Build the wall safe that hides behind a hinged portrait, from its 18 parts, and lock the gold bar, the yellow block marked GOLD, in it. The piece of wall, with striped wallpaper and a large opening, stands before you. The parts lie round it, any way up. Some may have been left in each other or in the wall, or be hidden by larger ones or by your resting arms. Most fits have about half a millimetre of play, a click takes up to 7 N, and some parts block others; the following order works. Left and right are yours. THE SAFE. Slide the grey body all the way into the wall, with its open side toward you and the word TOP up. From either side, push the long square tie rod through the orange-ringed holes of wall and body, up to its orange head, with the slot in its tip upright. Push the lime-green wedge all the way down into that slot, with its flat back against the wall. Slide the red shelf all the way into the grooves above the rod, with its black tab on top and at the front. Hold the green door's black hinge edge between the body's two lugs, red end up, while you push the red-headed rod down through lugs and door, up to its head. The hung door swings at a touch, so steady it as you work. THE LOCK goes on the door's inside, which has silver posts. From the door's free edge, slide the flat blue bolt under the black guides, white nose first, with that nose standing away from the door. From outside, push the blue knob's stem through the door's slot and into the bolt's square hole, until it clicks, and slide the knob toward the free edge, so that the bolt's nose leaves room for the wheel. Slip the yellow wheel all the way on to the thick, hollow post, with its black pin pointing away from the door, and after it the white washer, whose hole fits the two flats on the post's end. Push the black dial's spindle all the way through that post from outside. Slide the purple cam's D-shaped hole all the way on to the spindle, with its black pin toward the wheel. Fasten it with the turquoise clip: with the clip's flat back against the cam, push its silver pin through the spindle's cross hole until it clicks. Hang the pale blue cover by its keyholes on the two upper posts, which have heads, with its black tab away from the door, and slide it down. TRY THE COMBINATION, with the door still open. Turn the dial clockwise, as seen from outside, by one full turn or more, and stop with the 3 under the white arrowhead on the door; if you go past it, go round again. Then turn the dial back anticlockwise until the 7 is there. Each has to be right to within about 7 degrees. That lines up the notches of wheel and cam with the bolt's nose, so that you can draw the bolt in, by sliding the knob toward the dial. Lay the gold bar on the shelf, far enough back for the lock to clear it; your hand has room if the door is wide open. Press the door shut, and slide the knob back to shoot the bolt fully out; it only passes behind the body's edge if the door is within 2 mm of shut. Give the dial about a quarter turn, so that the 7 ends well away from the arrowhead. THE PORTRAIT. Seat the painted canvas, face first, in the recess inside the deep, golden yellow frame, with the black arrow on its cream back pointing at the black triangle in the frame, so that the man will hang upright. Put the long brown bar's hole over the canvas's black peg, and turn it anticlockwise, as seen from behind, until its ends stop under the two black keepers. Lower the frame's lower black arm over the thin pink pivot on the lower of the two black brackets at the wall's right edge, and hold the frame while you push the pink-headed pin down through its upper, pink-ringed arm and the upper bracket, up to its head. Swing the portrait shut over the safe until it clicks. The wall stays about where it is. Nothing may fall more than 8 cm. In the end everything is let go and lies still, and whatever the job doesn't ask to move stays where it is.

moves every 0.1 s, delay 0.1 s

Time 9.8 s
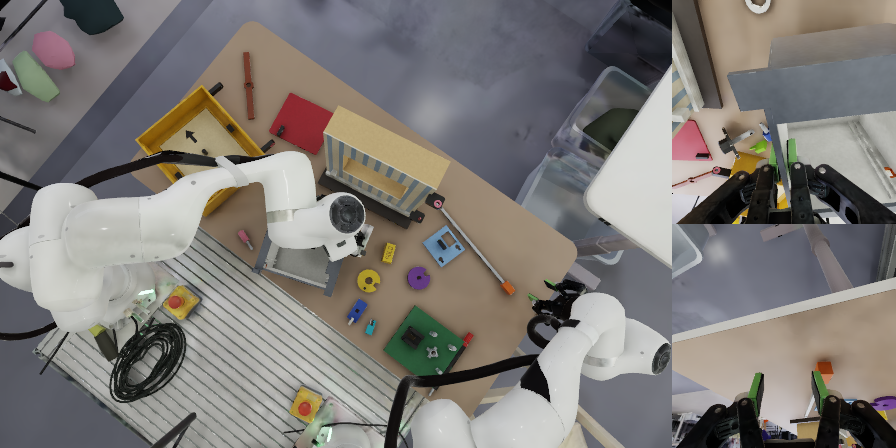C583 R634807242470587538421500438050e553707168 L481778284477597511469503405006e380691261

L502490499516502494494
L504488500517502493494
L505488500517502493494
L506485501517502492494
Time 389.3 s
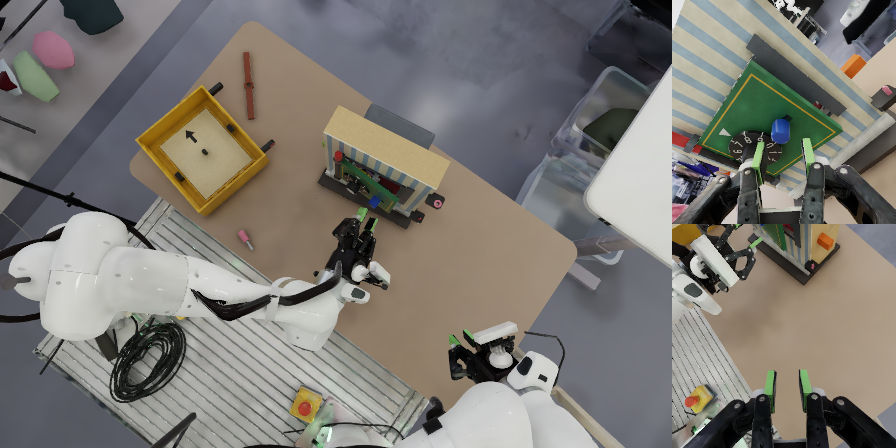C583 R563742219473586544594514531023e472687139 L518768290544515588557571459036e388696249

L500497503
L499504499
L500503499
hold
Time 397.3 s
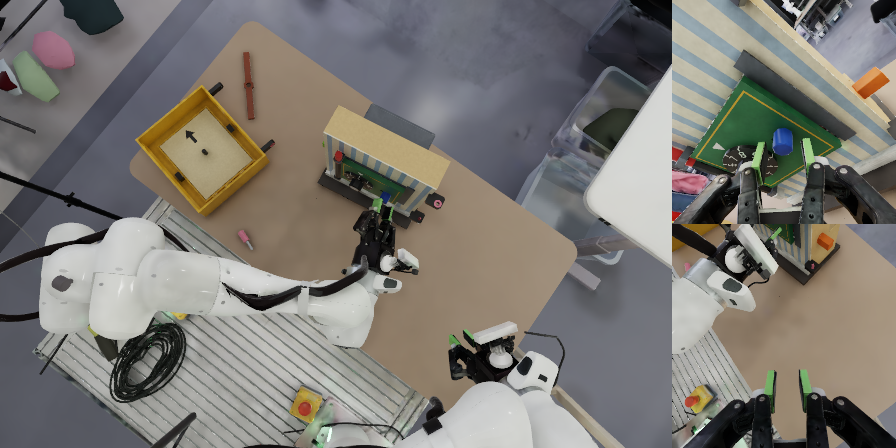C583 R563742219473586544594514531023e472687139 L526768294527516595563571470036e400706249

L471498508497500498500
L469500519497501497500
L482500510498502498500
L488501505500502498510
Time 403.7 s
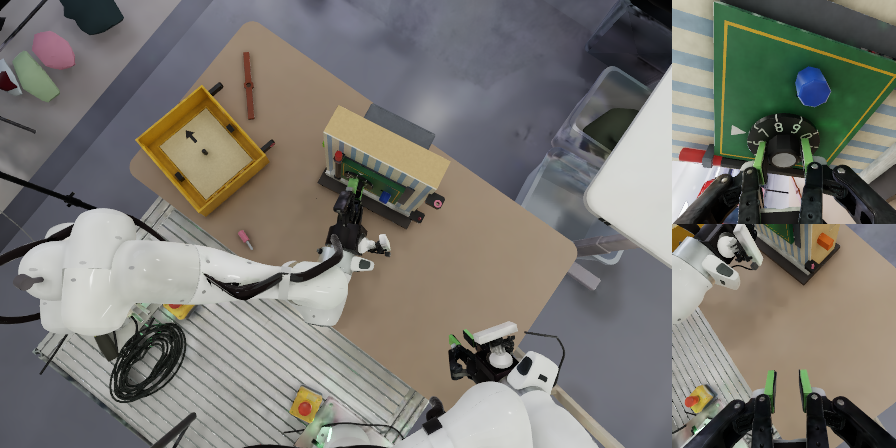C583 R563742219473586544594514531023e472687139 L510769309525509597530594484033e392699251

L501499502509499516490
L501499502509500516490
L501499502509500516490
L501499502509500516490
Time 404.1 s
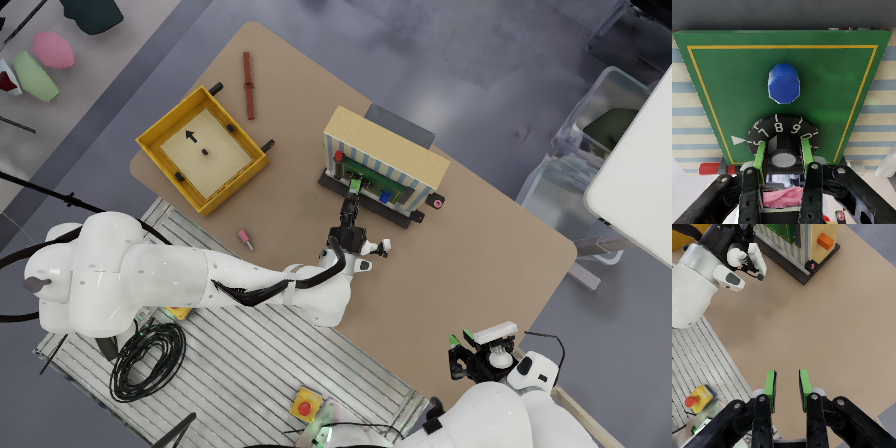C583 R563742219473586544594514531023e472687139 L510768309523502597506600497033e394701250

L501499502509500516490
L501499502509500516490
L501499502509500516490
L501499502509500516490
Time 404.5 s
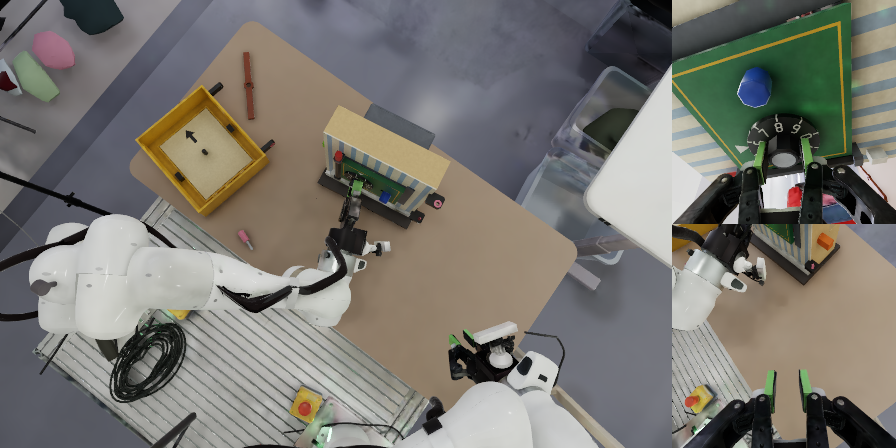C583 R563742219473586544594514531023e472687139 L510768309524495597481598510033e396702249

L501499502510500516490
L501499502510500516490
L501499502509499516490
L501499502509499517490
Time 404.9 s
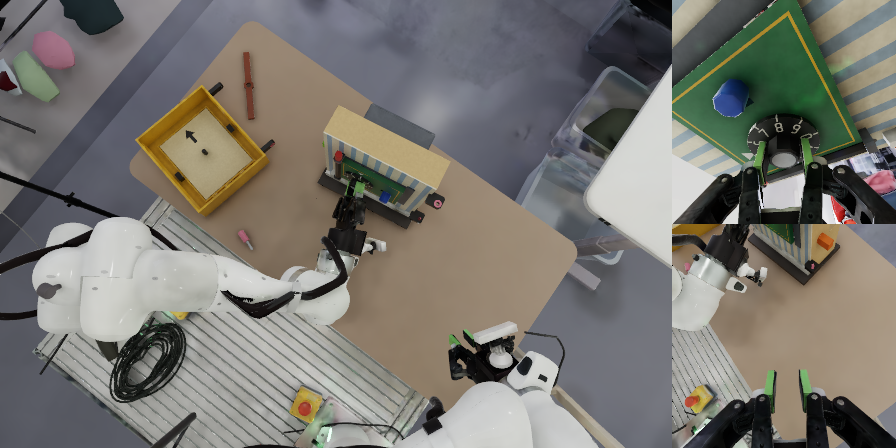C583 R563742219473586544594514531023e472687139 L510768309526487596458588523033e397704248

L501499502509500517490
L501500502505501509490
hold
hold
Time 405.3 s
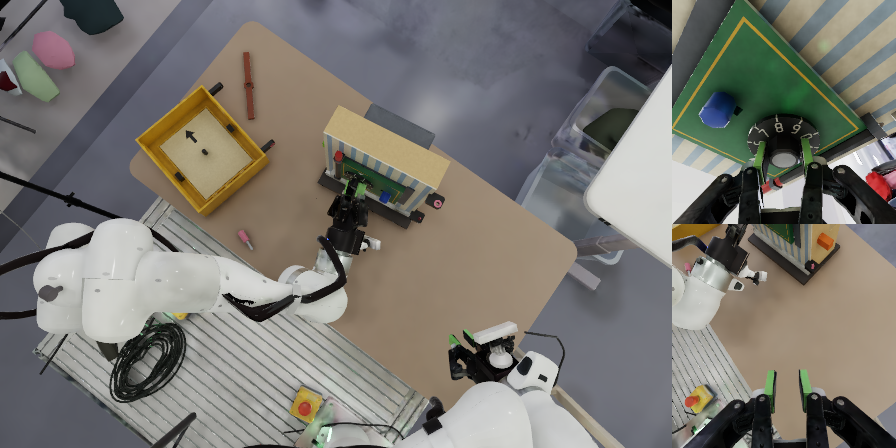C583 R563742219473586544594514531023e472687139 L510768309528483594443576531033e398704247

hold
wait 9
L501500502500500500514
L501500502500500500514
L501500502500500499514
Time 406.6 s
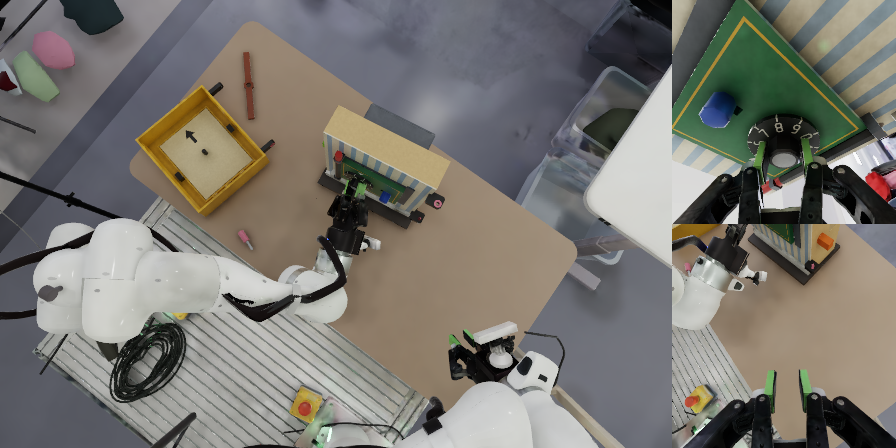C583 R563742219473586544594514531023e472687139 L510768309528483594443576531036e398704247

L500500501500500500509
hold
hold
hold
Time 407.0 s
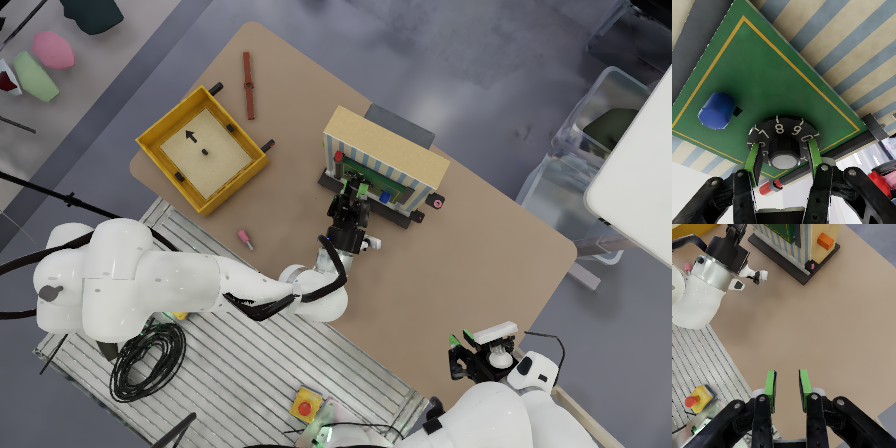C583 R563742219473586544594514531023e472687139 L510768309528483594443576531047e398704247

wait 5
L498501493
L496502487
L492504475
L489505467
L492503477
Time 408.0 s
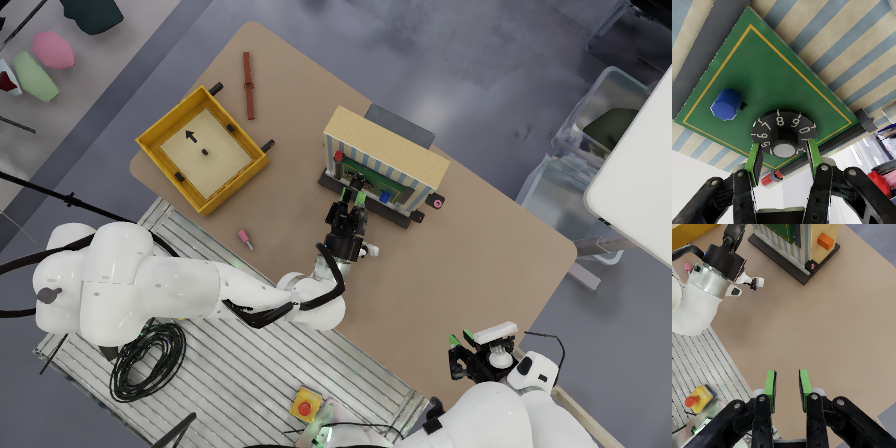C583 R563742219473586544594514531023e472687139 L509769303529483594443576531047e397704246

L489501495497496503500
L486502510494493506500
L481502509490492509500
L477503506489491512500
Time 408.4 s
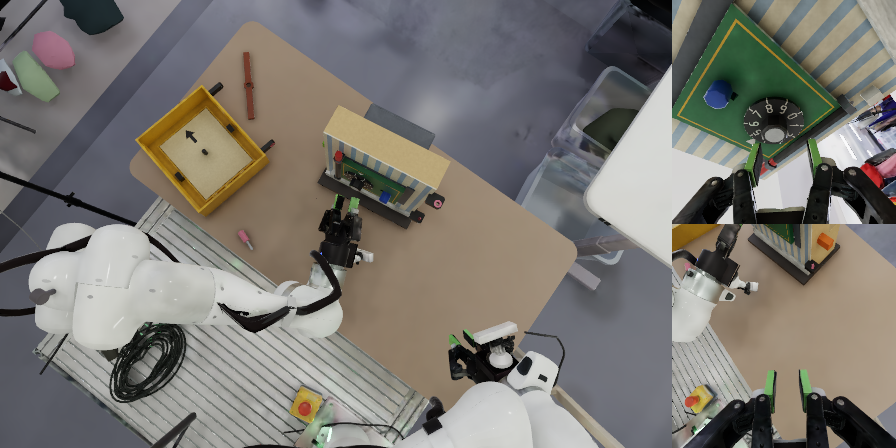C583 R563742219473586544594514531023e472687139 L504771301523489597437574523047e395702245

L474504506488490513495
L475504505488490512495
L475505502487492512500
L474504500486492512500
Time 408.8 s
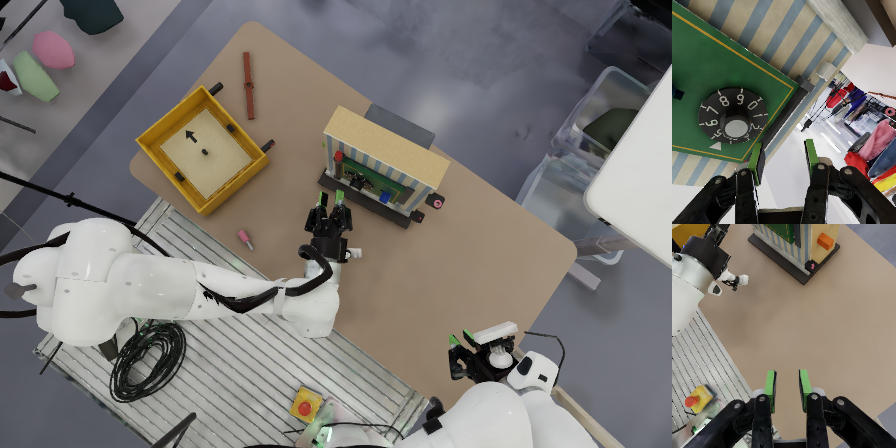C583 R563742219473586544594514531023e472687139 L493772304510509599423563502042e389697247

L474503500485493511500
L475503499485493511500
L475504498485494511500
L474503497484494510500
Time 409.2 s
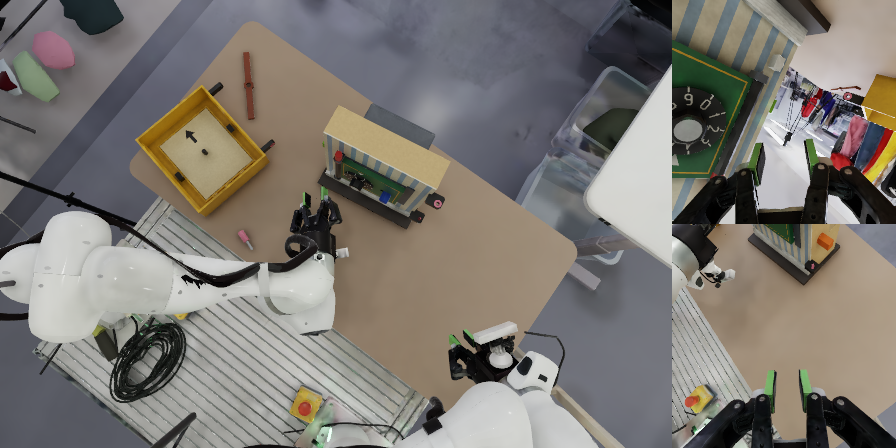C583 R563742219473586544594514531023e472687139 L483773305496531595414548481042e382692249

L475503498483494509500
L474502499483494509500
L475502501482495508500
L475501502482496507500
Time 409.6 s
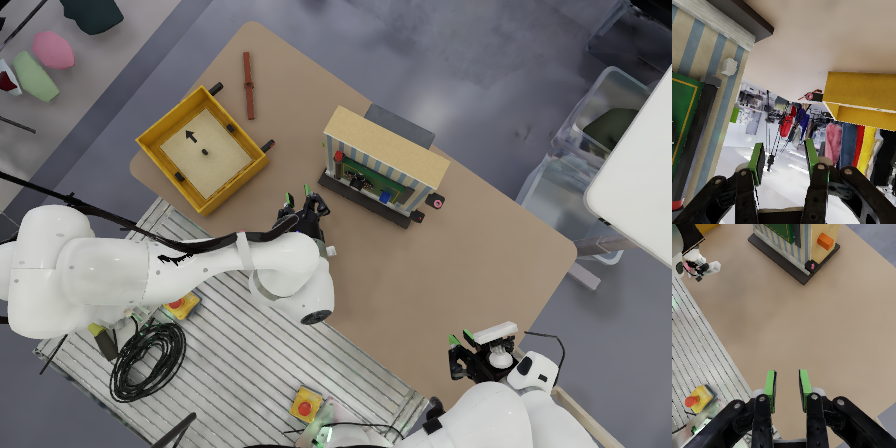C583 R563742219473586544594514531023e472687139 L472774305483551584412530464042e375688251

L473501507481496505500
L472502510481495504500
L472503514482496502500
L472503516483496501500
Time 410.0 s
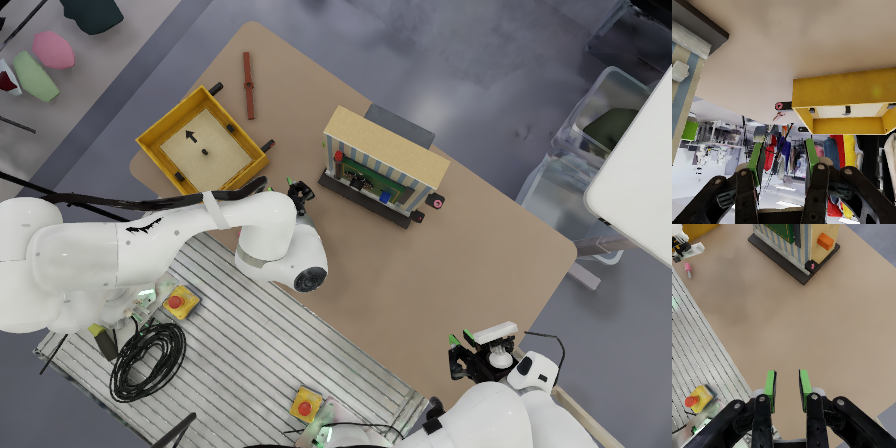C583 R563742219473586544594514531023e472687139 L460775309473570566413512452042e367685254

L480503510488498500500
L482504512489498499500
L479507513489498498500
L473507520487497498500
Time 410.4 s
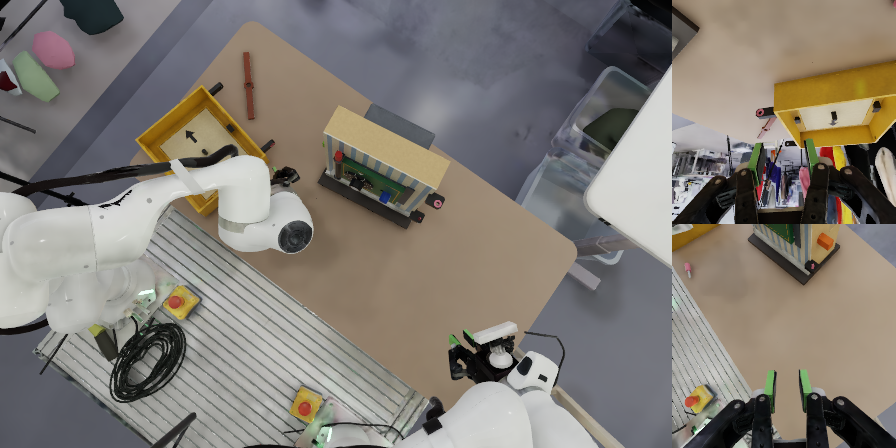C583 R563742219473586544594514531023e472687139 L451776316471581551416504446042e360683256

L473507519488498497500
L476509515490498497500
L475511516490498496500
L485506510493499497500
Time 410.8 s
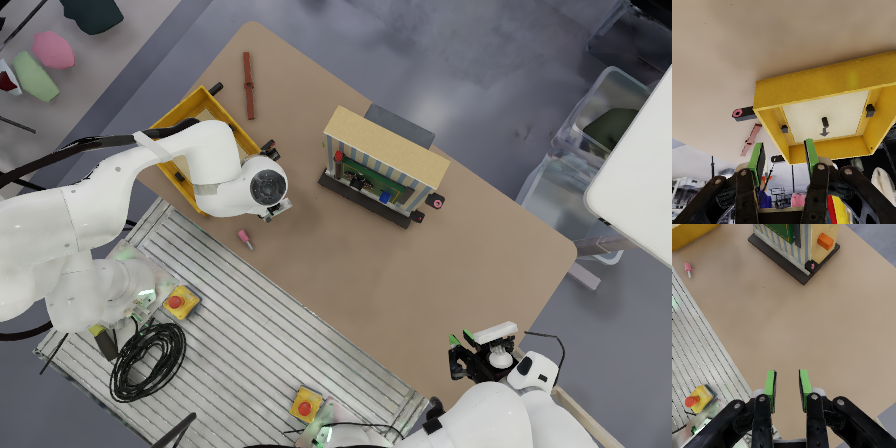C583 R563742219473586544594514531023e472687139 L439780325473589536418498442042e353682257

L485506508494499497500
L481510508493498496500
L472515516491497495500
L482508511495499496500
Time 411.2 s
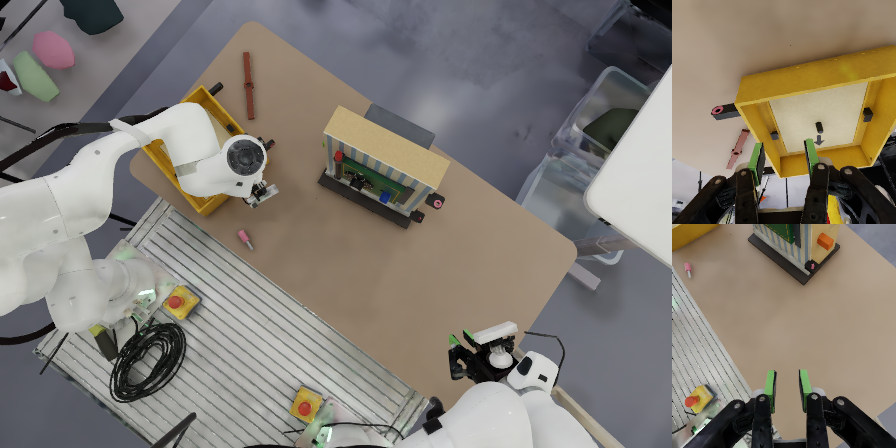C583 R563742219473586544594514531023e472687139 L431783330476594526421497439042e348681258

L486509504495500497500
L482513505494499495500
L471517514492497493500
L483510508495499496500
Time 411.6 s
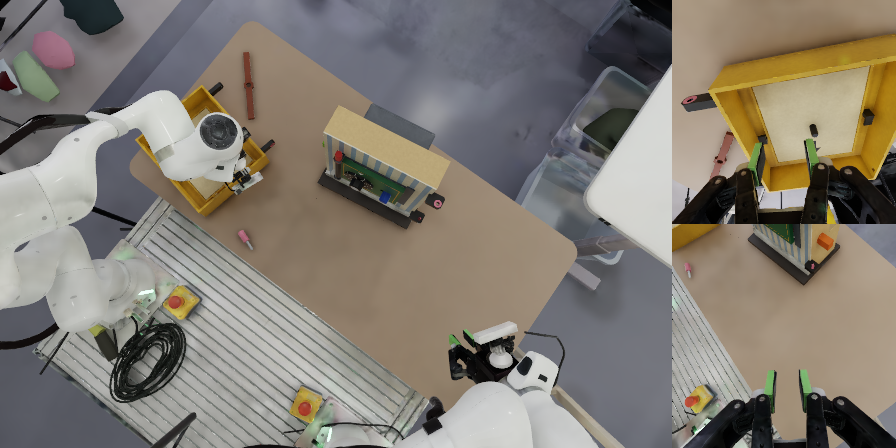C583 R563742219473586544594514531023e472687139 L422788335482597518422497437042e344681258

L488511502495500497500
L484516503494499495500
L473520509493498493500
L482512505496499495500
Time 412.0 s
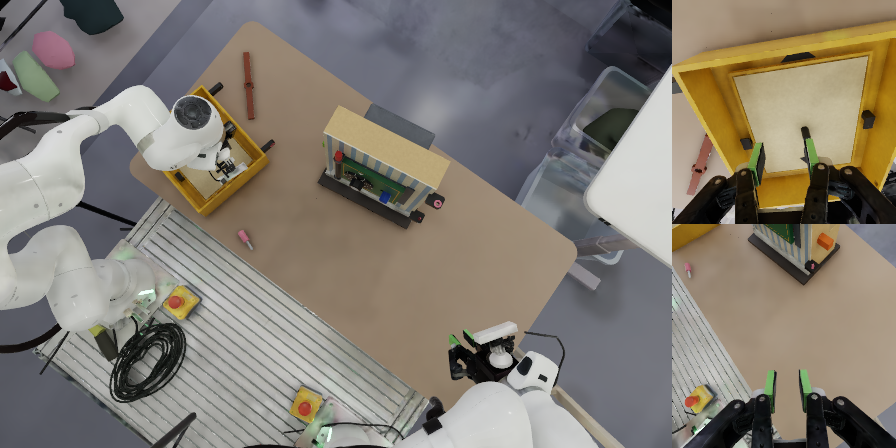C583 R563742219473586544594514531023e472687139 L413795339488599510424497435042e340681258

L492508499497500496500
L493510499497499496500
L488512502496499496500
L491509501497500497500
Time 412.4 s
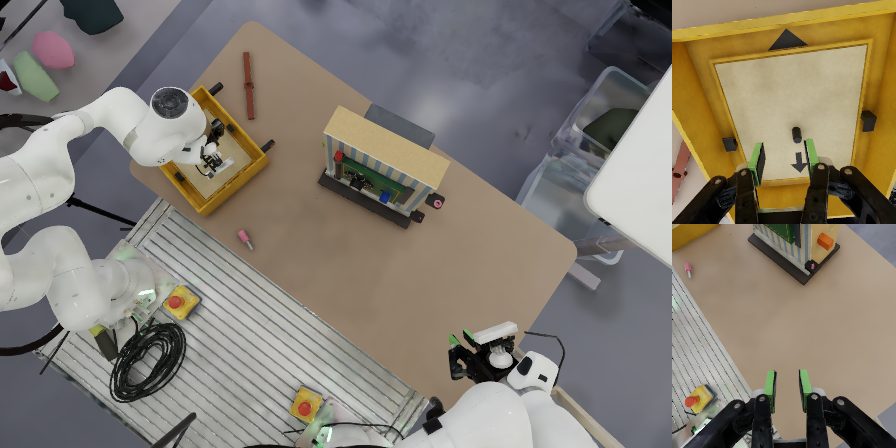C583 R563742219473586544594514531023e472687139 L407799340494600505425498434042e338681259

L496505499498500497500
L496505499
L495505500498500498500
L496504500
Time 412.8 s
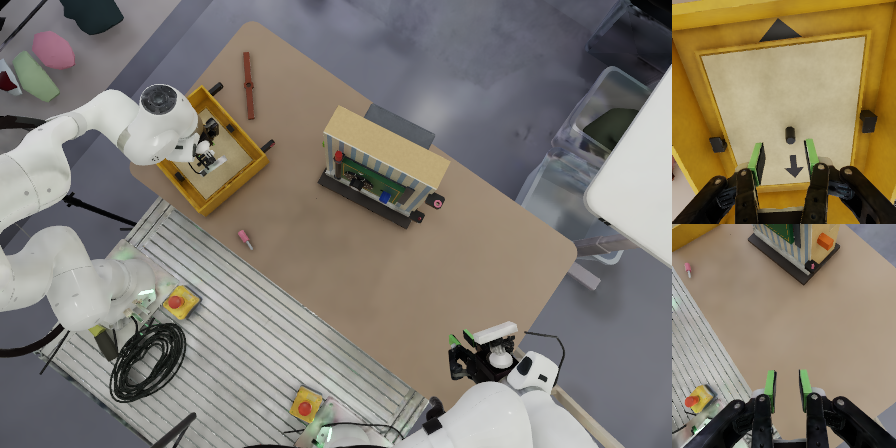C583 R563742219473586544594514531023e472687139 L404802340497600502426499433042e337681259

L497504500498500498500
L497505500499500498500
L499503500
hold
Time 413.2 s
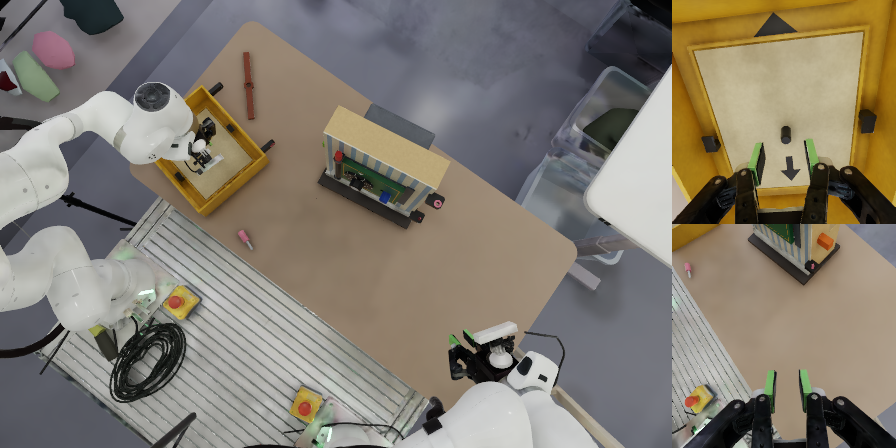C583 R563742219473586544594514531023e472687139 L402804341499600501426500433042e336681259

L502500498
L502500498
hold
hold
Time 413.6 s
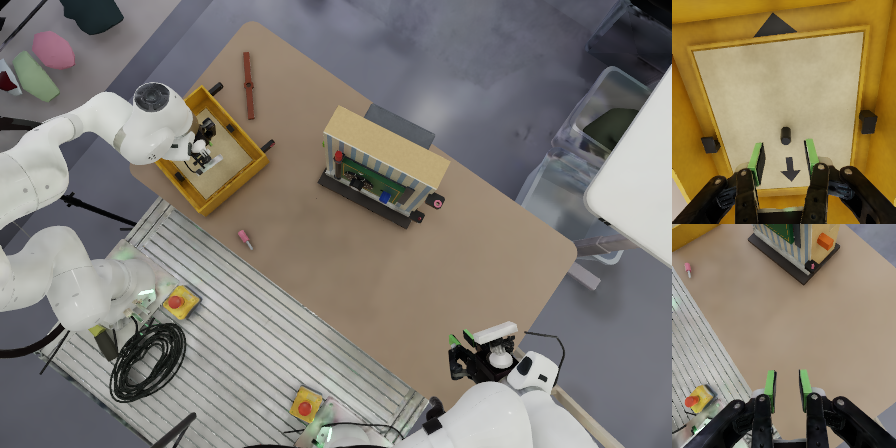C583 R563742219473586544594514531023e472687139 L402804341499600501426500433042e336681259

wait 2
L499511499
L499522499
L500525501
L501518502
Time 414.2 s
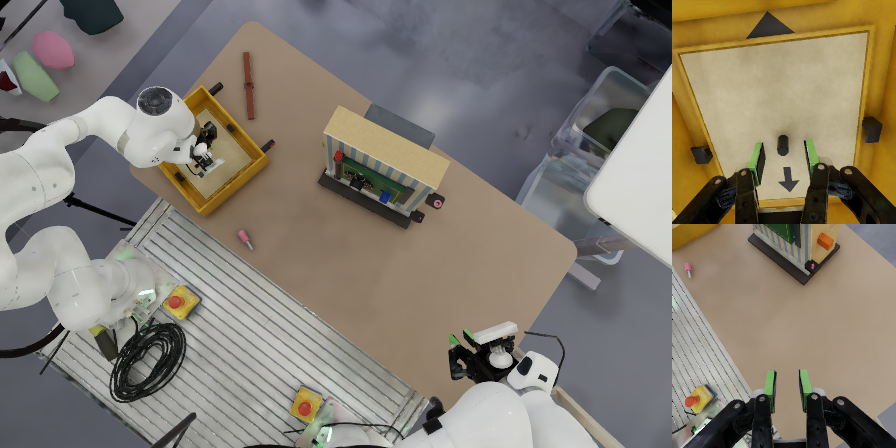C583 R563742219473586544594514531023e472687139 L402809340499600500426499433042e339681261

L501506501500500499460
L500501500500500499460
L499500500500500499460
L499501499500500500469
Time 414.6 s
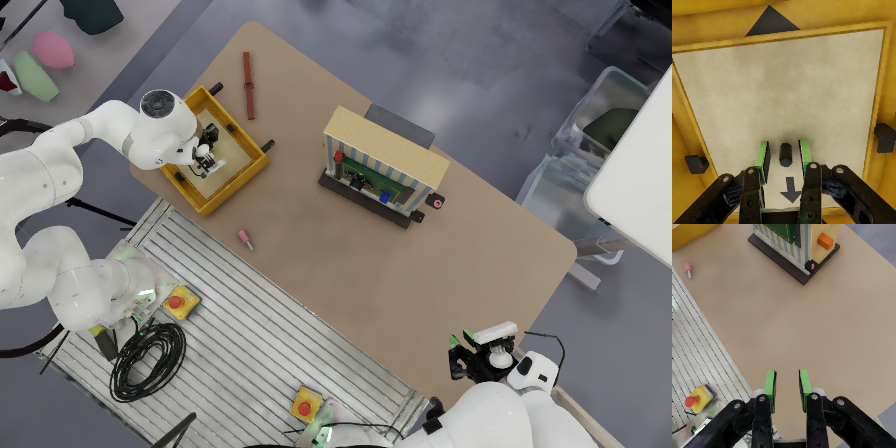C583 R563742219473586544594514531023e472687139 L402812340500600500426500433027e341681262

L499502499500500500478
L499502499500500500486
L499502499500500500486
L499502499500500500486
L499502499
L499502499
L499502499
L499502499
L499492499
L499481499
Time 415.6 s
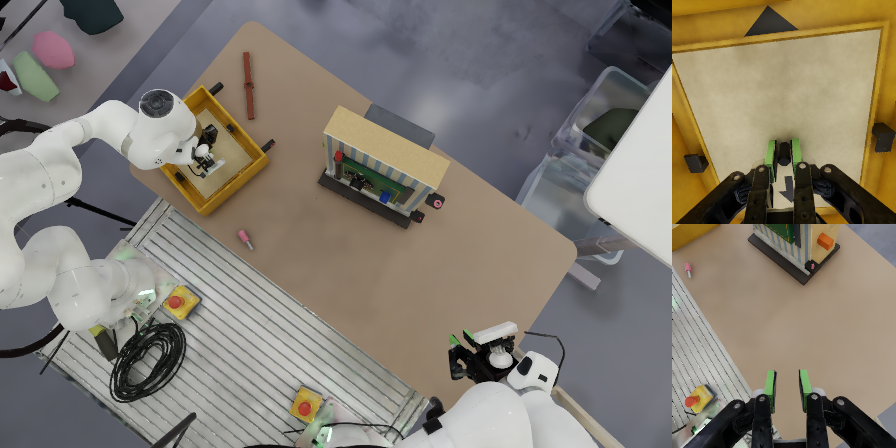C583 R563742219473586544594514531023e472687139 L402812340500600500426500433014e340681261

L499466500
L499458501
L499458501
L499460501
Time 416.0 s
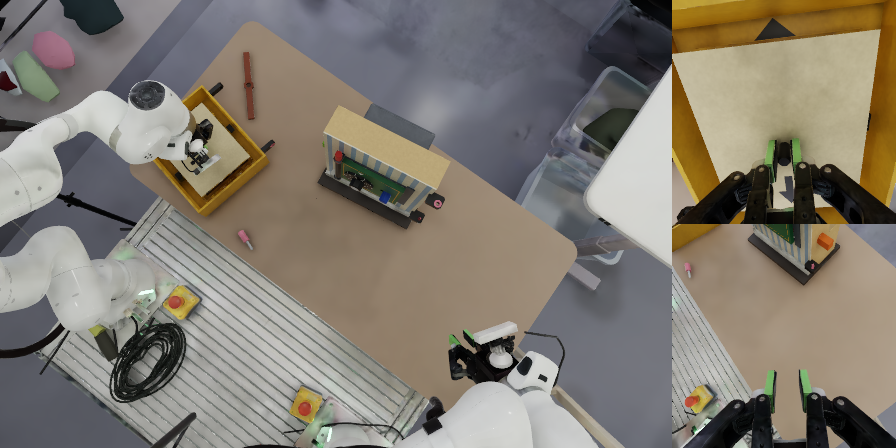C583 R563742219473586544594514531023e472687139 L402799340501600500426501433014e333681258

L499476501
L498492501
L499502501
L501499502
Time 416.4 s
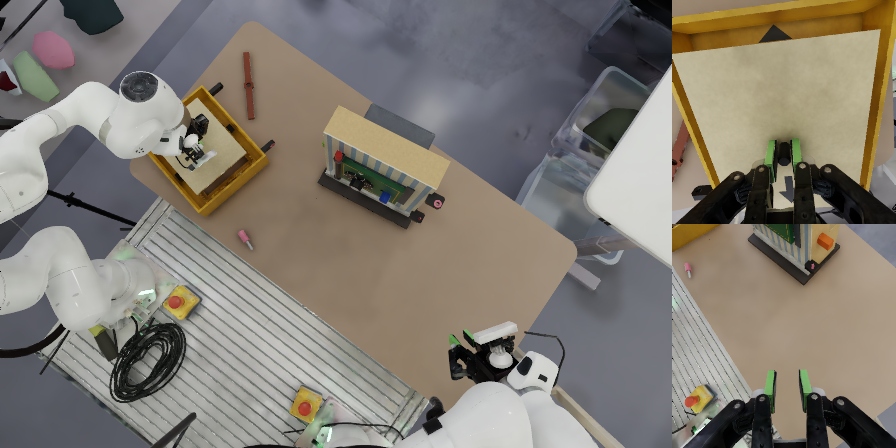C583 R563742219473586544594514531023e472687139 L402792339500600499426500433014e330681255

L500496502
L500497502
L499498501
hold
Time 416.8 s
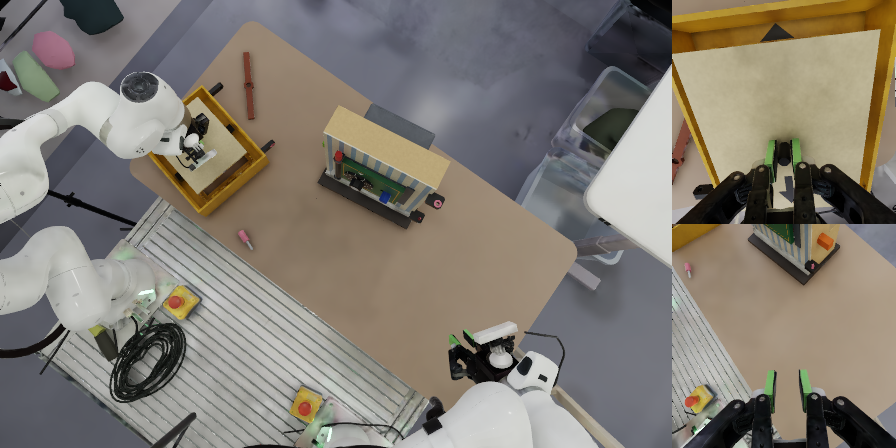C583 R563742219473586544594514531023e472687139 L402792340500600500426500433014e330681255

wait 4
L500499500500496500490
L499499499500491500490
L499499498500486500490
L500499498500483500490
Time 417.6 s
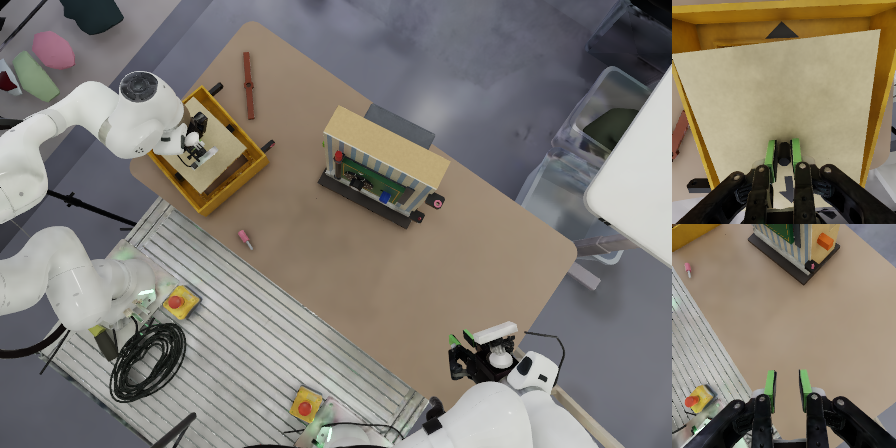C583 R563742219473586544594514531023e472687139 L402791340500600500433500426014e330681254

L501500498500482500490
L501500498499482500490
L500500498499482500490
L501500499500482499490
